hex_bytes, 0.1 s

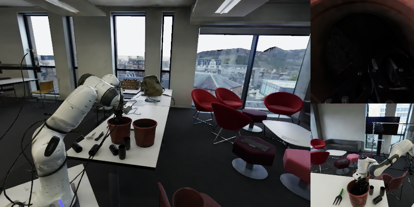R -306 576 1240, 0 100 0, -13 0 -99, 20. Camera 735, 1 28 96, 100 -3 0

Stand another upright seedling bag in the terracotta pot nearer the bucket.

8048097C5800800800C5A
